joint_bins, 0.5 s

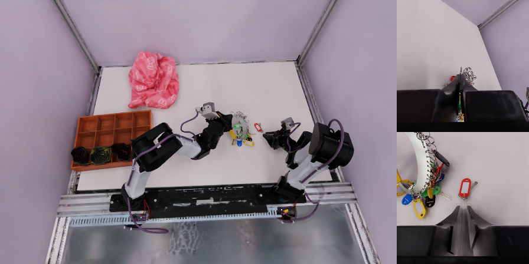R joints -27 98 5 65 -58 -16, 281 -294 23, 81 54 -23, 52 -84 -12, 15. L joints -58 117 55 55 -33 -49, 339 -113 108, 90 -43 -11, -23 -68 70, 2. Camera -177 47 947, 47 -2 -89, -5 -100 0

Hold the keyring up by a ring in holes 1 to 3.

133 141 131 142 133 132 44 128 128 128 128 128 128 0
